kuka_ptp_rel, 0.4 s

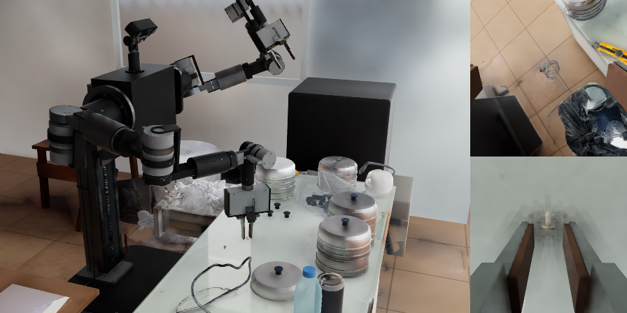R joints -8 71 3 -74 83 89 108, 532 -268 13, -1 0 -100, -80 -60 0, 17. L joints -21 62 114 104 89 149 -30, 465 438 461, 57 -1 -82, -53 -77 -35, 74. Camera 1021 -1742 852, -32 88 -34, 94 34 0

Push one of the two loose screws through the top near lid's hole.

R: PTP_REL {A1 0.00, A2 -0.02, A3 -0.01, A4 -0.18, A5 -0.01, A6 0.00, A7 0.14}
R: GRIP(14.2)
L: GRIP(68.3)
